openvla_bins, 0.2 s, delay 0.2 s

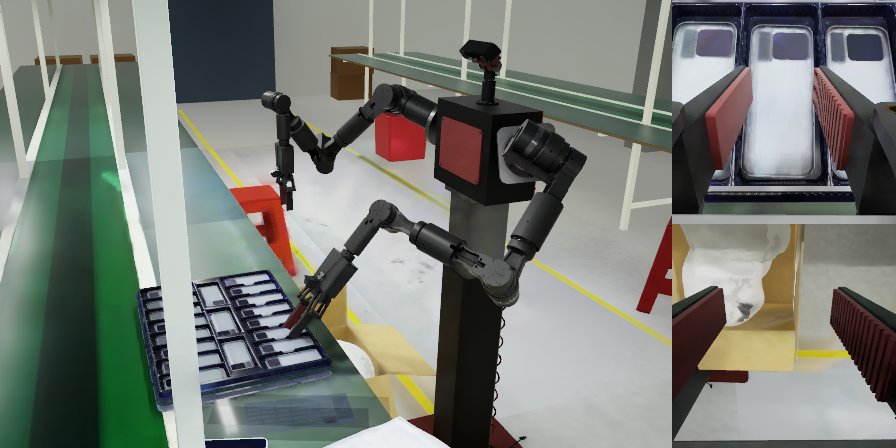R -175 -67 2292, 1 94 33, -36 -30 88, 63. L -107 255 1594, -60 80 5, -35 -32 88, 38. Camera 871, 0 -94 -34

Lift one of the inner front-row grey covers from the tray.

128 128 128 128 128 128 204 129 128 128 128 128 128 68
